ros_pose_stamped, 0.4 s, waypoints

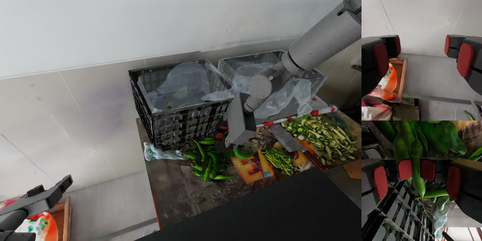R 553 -369 28, 24 13 -96, -89 42 -17, 2. L 704 437 -129, 74 4 -68, 4 -100 -2, 106. Base. Head -20 46. Camera 133 -20 710, 66 -24 -71, -34 -94 0
right_pose: {position: {x: 0.5527, y: -0.3690, z: 0.0276}, orientation: {x: -0.540, y: 0.830, z: -0.013, w: 0.138}}
right_gripper: {position: 0.0024}
left_pose: {position: {x: 0.7042, y: 0.4372, z: -0.1286}, orientation: {x: -0.915, y: -0.012, z: -0.402, w: 0.017}}
left_gripper: {position: 0.1060}
base: {forward: 0.0000, left: 0.0000, turn_left: 0.000}
head: {pan: -0.351, tilt: 0.797}

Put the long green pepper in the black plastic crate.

right_pose: {position: {x: 0.5515, y: -0.3676, z: 0.0407}, orientation: {x: -0.537, y: 0.832, z: -0.013, w: 0.135}}
right_gripper: {position: 0.0014}
left_pose: {position: {x: 0.7043, y: 0.4376, z: -0.1287}, orientation: {x: -0.914, y: -0.012, z: -0.404, w: 0.017}}
head: {pan: -0.347, tilt: 0.794}
